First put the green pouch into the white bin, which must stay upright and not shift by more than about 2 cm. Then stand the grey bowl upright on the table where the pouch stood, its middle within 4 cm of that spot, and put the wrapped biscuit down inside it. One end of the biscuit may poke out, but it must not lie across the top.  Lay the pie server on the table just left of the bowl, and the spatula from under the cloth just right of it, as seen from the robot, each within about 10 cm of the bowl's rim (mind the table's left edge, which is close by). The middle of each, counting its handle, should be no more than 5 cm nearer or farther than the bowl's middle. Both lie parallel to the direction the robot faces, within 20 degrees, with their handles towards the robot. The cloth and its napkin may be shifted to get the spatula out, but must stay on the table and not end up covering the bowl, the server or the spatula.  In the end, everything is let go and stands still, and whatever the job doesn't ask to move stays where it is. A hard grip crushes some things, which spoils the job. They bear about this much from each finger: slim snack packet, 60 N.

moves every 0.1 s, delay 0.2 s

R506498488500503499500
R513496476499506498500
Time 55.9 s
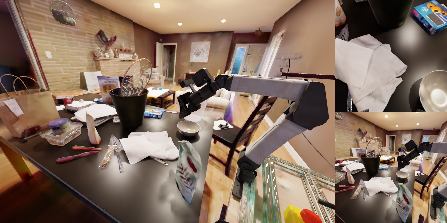C524 R525566389442568544560499580074

R517490458500506499500
R521487446500506500500
R521489441500506500500
R522494441500506499500
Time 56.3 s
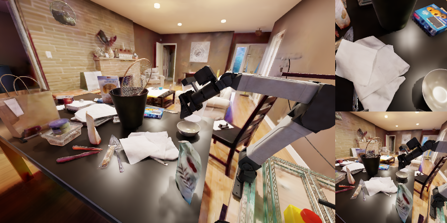C524 R526560378439564546560499580074

R521501446499507499500
R521503451500508499500
R520503457501509500500
R519504460501509501500
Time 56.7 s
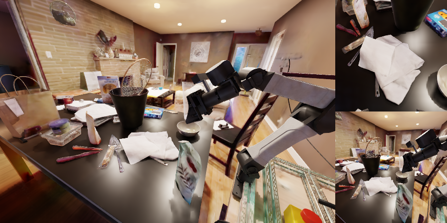C524 R529556356434561544556500583074

R518504461501509502500
R516506461502509502500
R513510457503507502500
R510513455504504501500
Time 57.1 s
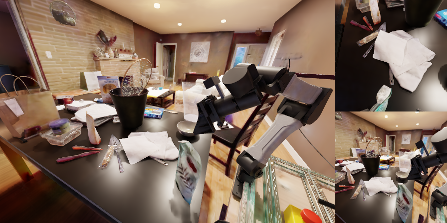C524 R533556337431560541553502585074

R509512463504503501500
R506509472504502502500
R504503489503504502500
R503500499503504502500
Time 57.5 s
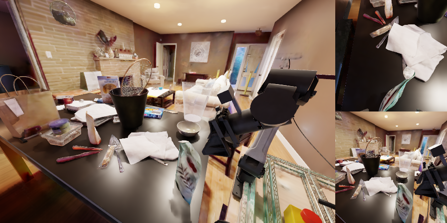C524 R535560321430559540549499587074

R501499505502504502500
R501499505502503501500
R501500503502502500500
R501500503503502500500
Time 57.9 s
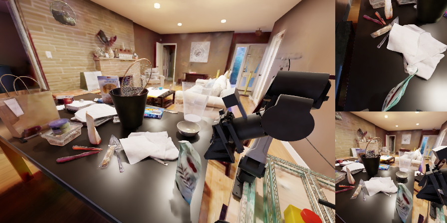C524 R535560320430558542551500586074

R501500502
hold
hold
hold
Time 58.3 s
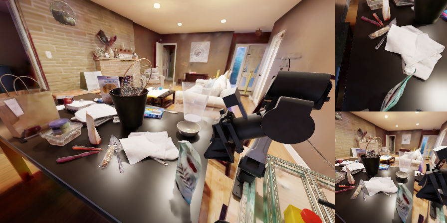C524 R536560320431557544553498585074

hold
hold
hold
R494503509500508502494
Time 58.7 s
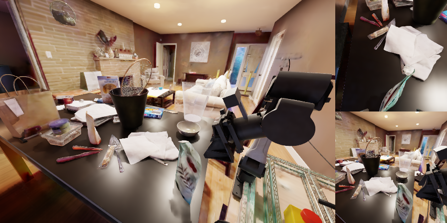C524 R536560321431557545553498585074

R488505518500516504494
R483508524501522505495
R481510527501525505500
R480512524501522505500
R480513523501520505500
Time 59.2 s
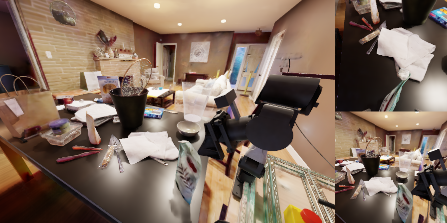C524 R531563326438554557567498574065

R484515518500514504500
R488518514500510503500
R492521509499505503500
R494524508500503501500
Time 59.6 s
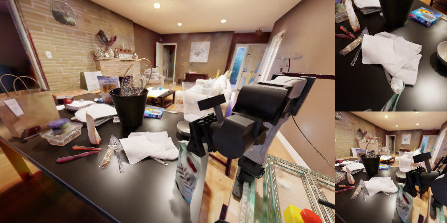C524 R526566332447551568578499562065

R496523508
R498520509500502500500
R499513507500501500460
R500507506500500500460
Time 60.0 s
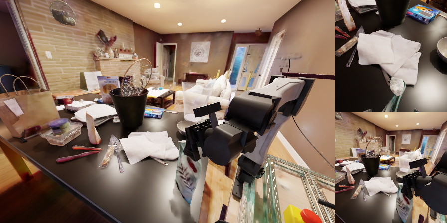C524 R525573333449551570580498560065

R500503504500500500460
R501502505500500500470
R502503505500500500491
R502502505500500500493
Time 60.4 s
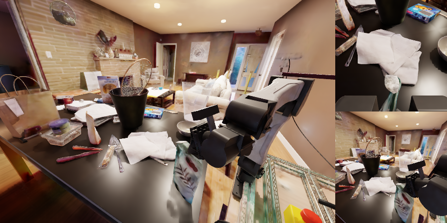C524 R525574334449551569580499560008

R502502505500500499493
R501502503501500499493
R501502502
R502502501
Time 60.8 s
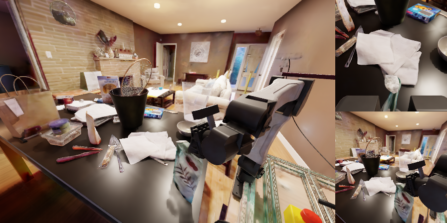C524 R525574335449551569580499560007

R502502501
R502502501
R502502500
R502502500
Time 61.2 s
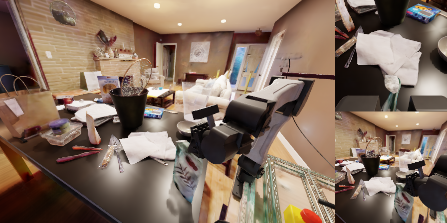C524 R525575335449550569580500560007

R502502500
R502502500
R502502500
R502502500
R502502500
R501502501
R501502501
R501502500
R501502500
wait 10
R505488503501498496494
R508475507503496493494
R508457513503495494494
R504441517501496499494
R499431525499498507494
R500427532498500511494
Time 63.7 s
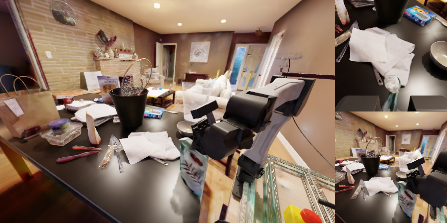C524 R529569339453553571577485562007

R505433544499503511494
R508438550500504511494
R509443553501505511494
R507443553502504513494
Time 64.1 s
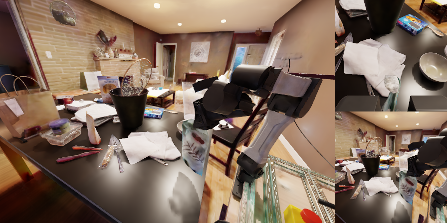C524 R531555350455552572580487559007

R505440553502504515494
R504438554503504516494
R504436555505505516494
R504435555506505516494
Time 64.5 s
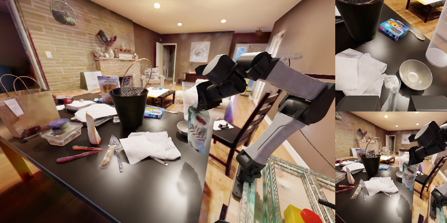C524 R539544371465553577586486548007

R506435556508505516494
R506436558509506515494
R507437557510506514494
R507437556511507514494
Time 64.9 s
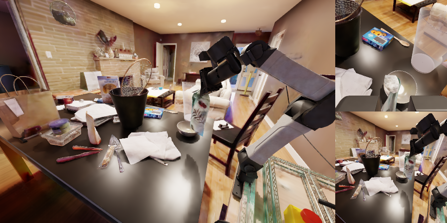C524 R545533390473551582592489537007

R505440547512506514494
R504445538512505513494
R500454521512502512494
R498461510511500511494
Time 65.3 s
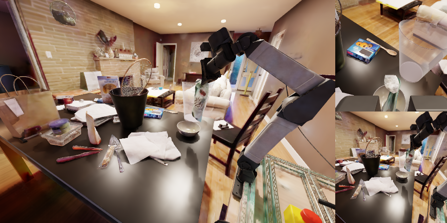C524 R548525405480549585596491528007

R498466504510500511494
R499466503510501511494
R499466503510501511494
R500465504510502511494
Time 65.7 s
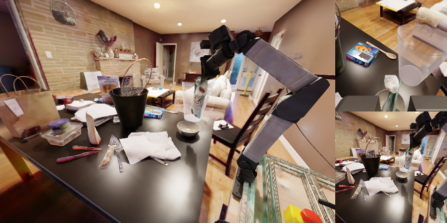C524 R548523408479549585595492529007

R500468504510502510494
R500476504508502508494
R500486503505501505494
R502492501503501503494
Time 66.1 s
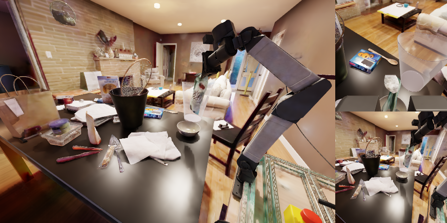C524 R547516409476542588596496528007

R503495500
R502497499
R502500499
R501502500
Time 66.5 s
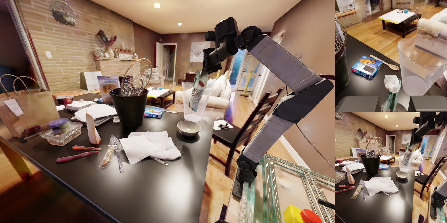C524 R547514410475539589596498528007

R500503500
R500504500
R500504500
R499504500
R499504500
R499503500
hold
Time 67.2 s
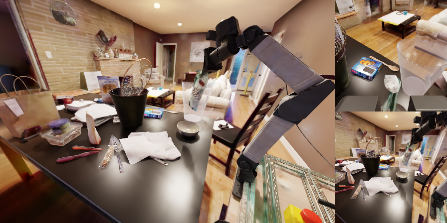C524 R548514410476538589596498527007

hold
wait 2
R497484512506498502494
R495468523513495504494
R498452538520495507494
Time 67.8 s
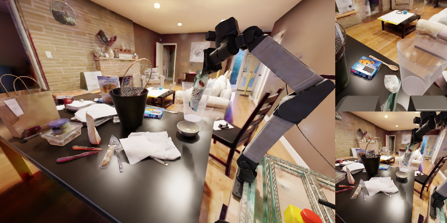C524 R548514410476538589596498527007

R500440547524495508494
R501434552527494508494
R500432553528493508494
R504437554528493507494
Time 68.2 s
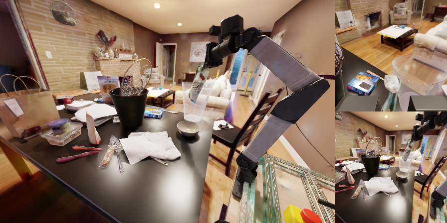C524 R552502423475520595597500525007

R508441555527494506494
R514450557525495505494
R519456558524496504494
R524469559520498502494
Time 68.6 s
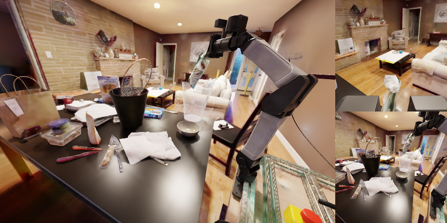C524 R558488442476497597597501524007

R527479559516499501494
R517495550509499499494
R508509541504498499494
R496522529498497498494
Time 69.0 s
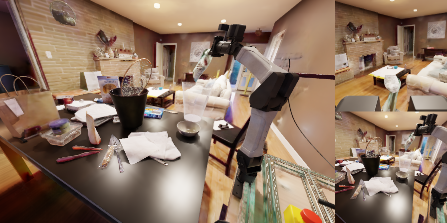C524 R570486463481486597598501519007

R491530523494496497494
R490540523490497497494
R491551526486498496494
R492560528482499495494
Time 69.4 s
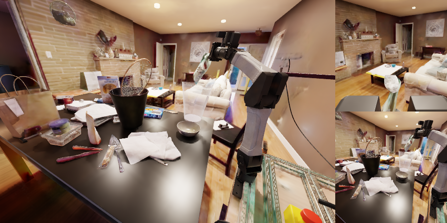C524 R570493470481490598598500519007

R492565527479500494494
R493561525479500495494
R493552522481500495494
R494545519483501496494
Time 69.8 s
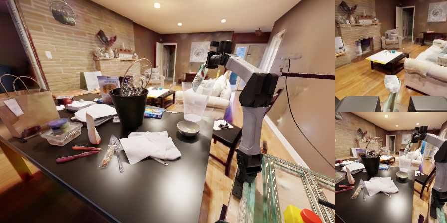C524 R569511479481508598598500519007

R494543518485501496494
R494547515485502496494
R495553515484502496494
R495557515484503497494
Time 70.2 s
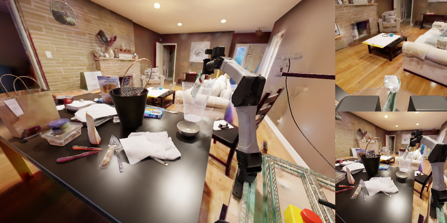C524 R568522485484522596599500517007

R495557515484503497494
R495555514486503498494
R494552513487504499494
R493552512488504500494
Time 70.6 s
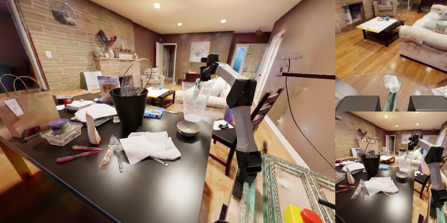C524 R568539490489536593599498513007

R492553512488504500494
R492549511489503500494
R492544510491502500494
R493528506494501501526
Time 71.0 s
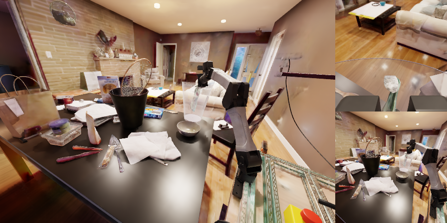C524 R567554494493546589600498509007

R494514502497500501526
R495507501498500501523
R495507501
R495507501
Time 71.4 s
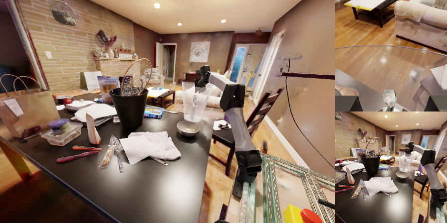C524 R567559495494549587600498508034

R495508501
R495510500
R495512499496500500500
R497512498496500500500
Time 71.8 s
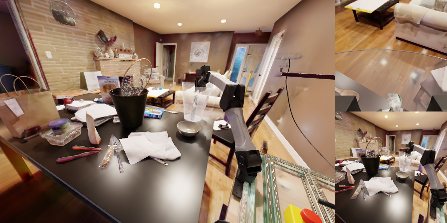C524 R567558495494548588600498508033

R499509498497500500500
R501504498
R502501499
R502501499
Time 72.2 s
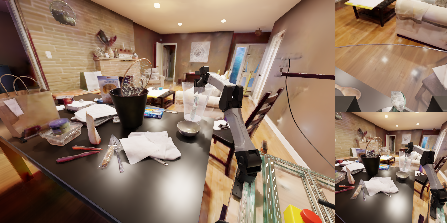C524 R565561495493550586600499508033

hold
hold
hold
hold
hold
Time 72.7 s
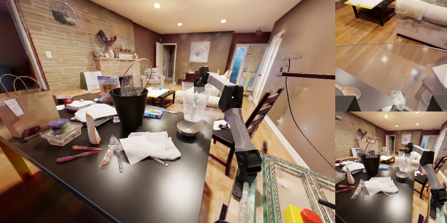C524 R565561495494551586600499508033

R501498500
R500497500
R500497500
R499483496503498500500
R499470492506496500500
R499449488511494501500
R500427486516493501500
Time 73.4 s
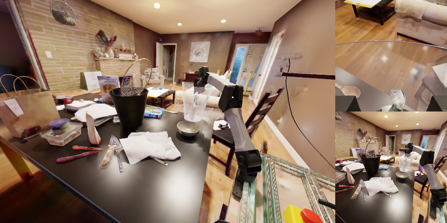C524 R565562495494551586600499508033

R501410481521493502500
R503404476524493502500
R506413464521493502500
R507425456518494501500
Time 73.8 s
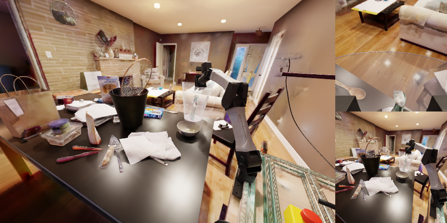C524 R565546489488543590599500513033

R500448447511493499500
R492468441504492498500
R482487438498491497500
R474500435493490496500
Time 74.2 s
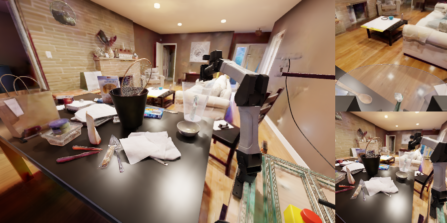C524 R567529472484533593598500517033

R470510432490490495500
R474515431488491494500
R479517432487492493500
R483517433487494493500
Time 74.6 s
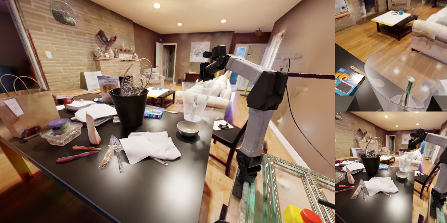C524 R559530454475539589596499527033

R483523436487495490500
R481530439486496488500
R481541448485497485500
R482548456484498482500
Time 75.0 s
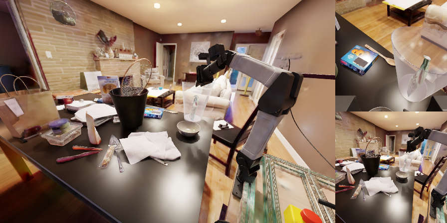C524 R549536431470553579592495538033

R485555466484500480500
R487557473484501478500
R486561479484501477500
R487564481484501476500
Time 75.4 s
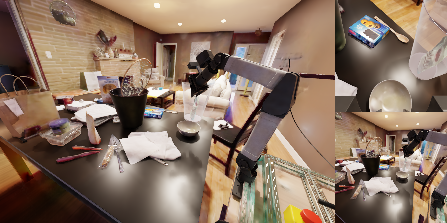C524 R541550418476569568588486545033

R486562480484501477500
R486558480485500477500
R481557484487499479500
R477555487490498481500
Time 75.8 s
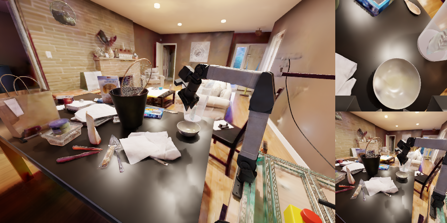C524 R536569412492583555583475550033

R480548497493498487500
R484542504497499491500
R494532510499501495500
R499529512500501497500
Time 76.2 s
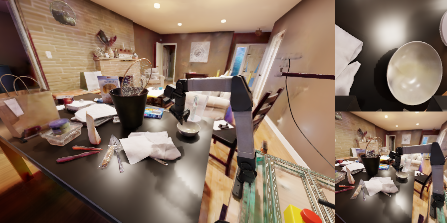C524 R530590406510591541574465558033

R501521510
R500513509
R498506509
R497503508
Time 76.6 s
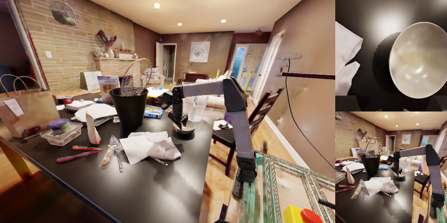C524 R530597407513591540573464558033

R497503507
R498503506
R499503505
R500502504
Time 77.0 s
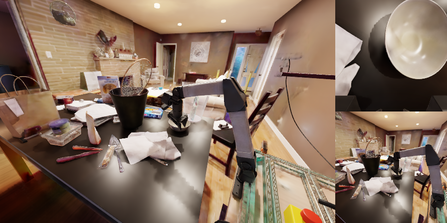C524 R530597408512591541574464557033

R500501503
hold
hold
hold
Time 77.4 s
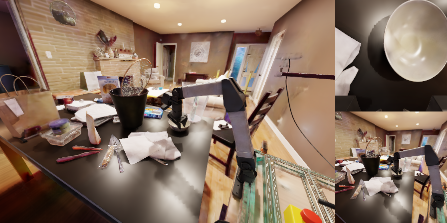C524 R530598409513590541574464557033

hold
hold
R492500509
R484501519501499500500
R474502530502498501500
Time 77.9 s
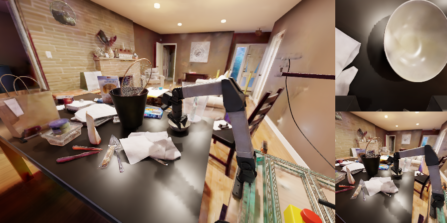C524 R529598409513590541573463557033

R470501534503498502500
R469500536504498503500
R469501536504498504500
R480509530503499503500
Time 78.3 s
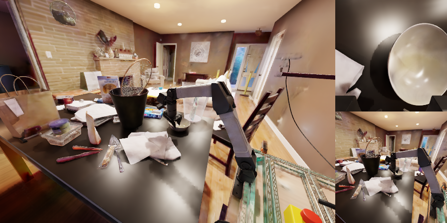C524 R519600421510589544573463557033

R490518524
R500525518
R501528517
R501527515500500500500
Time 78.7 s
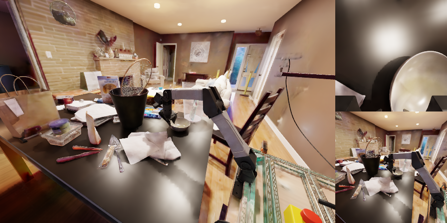C524 R515606429509588546574463557033

R502528512499500500500
R501521506498499500468
R500514502498499500468
R498506499499499501482
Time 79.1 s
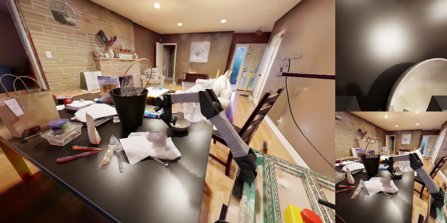C524 R516612434510588546574463556026

R499501500500500501495
R499501500500500501495
R499501500500500501495
hold
